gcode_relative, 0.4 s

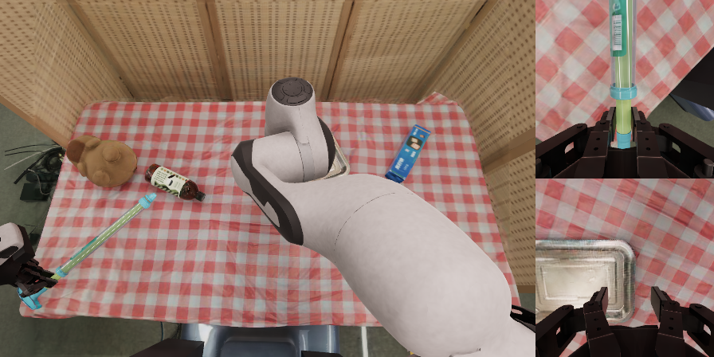R 583 -48 159, 1 2 -100, -45 89 1, 48. L 251 515 109, -15 -20 -97, -66 -71 25, 17. Camera 267 -36 884, 36 2 -93, 8 -100 0

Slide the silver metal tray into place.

T1 G91 G1 X10.8 Y7.7 Z-32.6 A0.3 B0.1 C-0.6 S48.1
T2 G91 G1 X-0.9 Y14.8 Z-28.6 A-0.1 B-0.1 C0.4 S0.0
